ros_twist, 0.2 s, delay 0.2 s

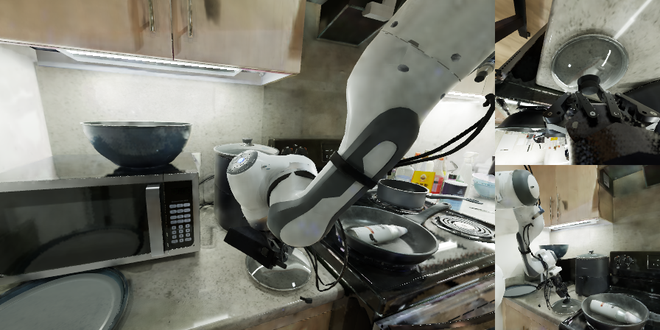R 578 135 8, 22 -47 -86, 91 42 0, 41. Camera 158 442 386, 88 -41 -24, -41 -91 3

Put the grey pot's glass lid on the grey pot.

twist: {linear: {x: 0.010, y: -0.096, z: 0.231}, angular: {x: 0.00, y: 0.00, z: 0.00}}
gripper: {position: 0.000}
